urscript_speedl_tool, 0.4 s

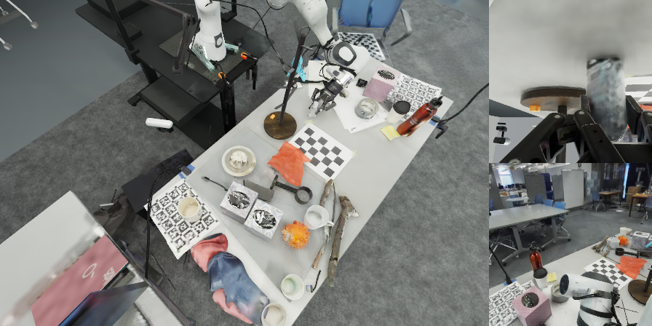R 356 979 805, -63 60 -50, 62 0 -78, 39. Camera 1028, 0 89 45, 100 0 0

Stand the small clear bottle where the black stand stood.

speedl(in_tool([-0.001, 0.002, -0.001, 0.00, -0.01, 0.01]), a=5)
rq_move(70)
